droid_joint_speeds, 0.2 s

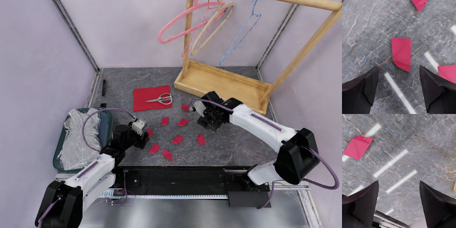R joints 35 87 65 -50 9 -23, 265 -163 116, 32 6 -94, 80 -55 24, 64. L joints -15 51 7 9 14 12, 229 209 41, 69 -44 -57, -55 -84 -2, 63. Camera -99 27 857, 49 4 -87, 3 -100 -3

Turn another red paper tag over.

[0.01, -0.01, 0.00, 0.01, 0.00, 0.00, 0.24, -0.02, -0.01, -0.03, 0.02, -0.04, -0.01, 0.24]
